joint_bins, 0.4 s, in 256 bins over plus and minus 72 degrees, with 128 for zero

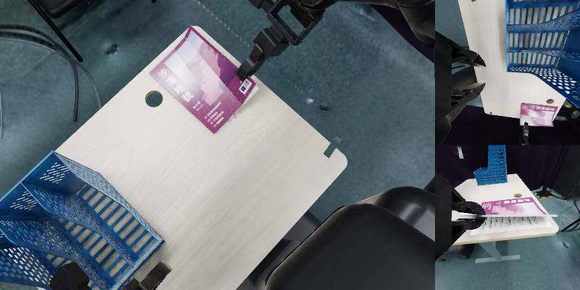R joints -84 -53 123 -60 -124 50 34, 439 -297 57, 10 70 -71, -10 -70 -71, 5. L joints -26 96 -43 -141 153 35 42, 228 190 194, 3 -44 -90, 5 -90 44, 45. Camera 207 39 993, 15 -16 -98, -72 -70 0

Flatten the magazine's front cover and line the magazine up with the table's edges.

129 129 129 131 130 128 131 41 128 128 128 128 128 128 128 121
